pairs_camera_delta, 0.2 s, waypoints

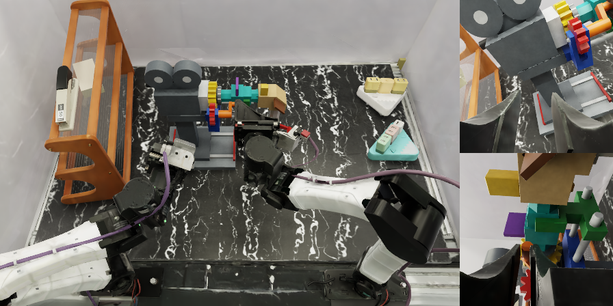R 27 -112 831, 3 -87 50, 1 50 87, 11. L -124 -22 779, 20 -87 45, 93 32 20, 32. Camera 921, -4 -52 -85

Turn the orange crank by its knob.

R: position x=+0 y=+4 z=+20 rotation rx=+0.2 ry=-0.1 rz=-0.2 grip=-11 | L: position x=+0 y=+0 z=+0 rotation rx=-0.1 ry=-0.6 rz=+0.3 grip=+1
